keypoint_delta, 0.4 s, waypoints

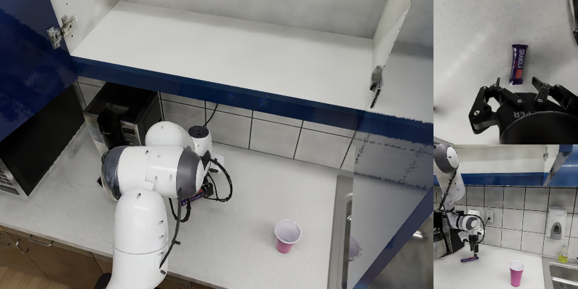R -65 1213 820, -2 100 3, -55 -3 83, 88. Camera 1270, 0 76 66, 100 0 0

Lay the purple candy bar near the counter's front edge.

R502545525500497491508504496
